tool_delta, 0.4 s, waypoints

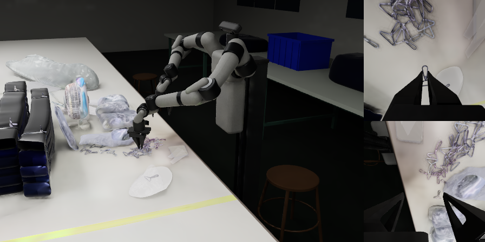R -115 678 1970, 0 100 1, -95 0 -31, 89. L -200 745 1682, 3 100 1, 99 -3 -17, 10. Camera 830, 0 34 94, 100 0 0

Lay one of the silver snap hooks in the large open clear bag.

L406629497501498533490
